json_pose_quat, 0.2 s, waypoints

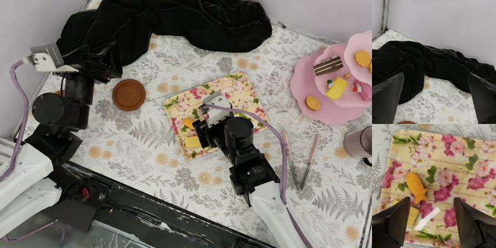R 315 0 92, 51 65 -56, 79 -61 0, 59. L 351 299 258, 96 26 10, 20 -90 39, 86. Camera 153 2 765, 19 8 -98, 36 -93 0
{"right": {"position": [0.315, 0.000, 0.092], "rotation": [0.206, -0.793, -0.390, -0.422], "gripper": 0.059}, "left": {"position": [0.351, 0.299, 0.258], "rotation": [0.050, 0.634, 0.217, 0.741], "gripper": 0.086}}

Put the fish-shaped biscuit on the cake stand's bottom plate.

{"right": {"position": [0.302, 0.011, 0.084], "rotation": [0.229, -0.773, -0.420, -0.416]}}
